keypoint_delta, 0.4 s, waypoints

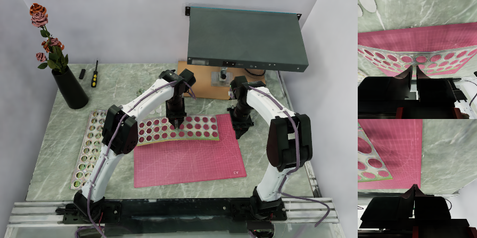R 253 872 457, 1 100 -1, 100 -1 10, 0. L 5 876 504, 7 100 4, 100 -7 4, 9. Camera 949, 1 85 52, 100 -1 0

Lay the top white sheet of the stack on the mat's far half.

R500500500 L511503499488500506507498504
